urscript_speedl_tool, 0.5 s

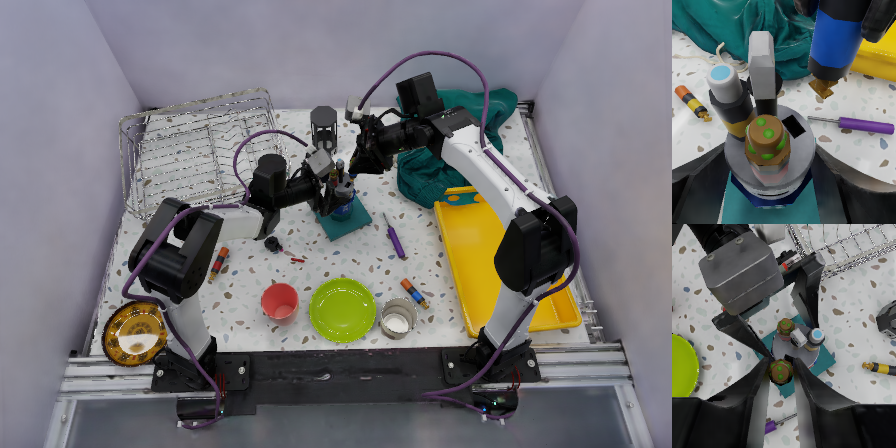R 29 724 549, -86 51 9, 11 1 99, 19. L 6 834 566, 87 21 45, 46 0 -89, 60. Camera 961, 0 87 49, 100 0 0

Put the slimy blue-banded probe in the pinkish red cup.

speedl(in_tool([0.002, 0.000, -0.001, 0.00, 0.01, -0.01]), a=5) # right
rq_move(255) # right
speedl(in_tool([0.000, 0.000, 0.000, 0.00, 0.00, 0.00]), a=5) # left
rq_move(0) # left
